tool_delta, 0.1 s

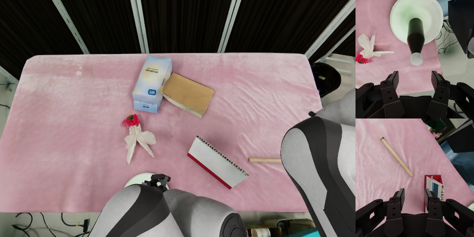R 304 550 134, 0 100 1, -64 0 -77, 34. L -90 612 18, -53 82 20, -33 1 -94, 55. Camera 847, 1 93 37, 100 -1 0

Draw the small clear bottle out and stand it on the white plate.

R500500500500500500499 L499501497500501500499
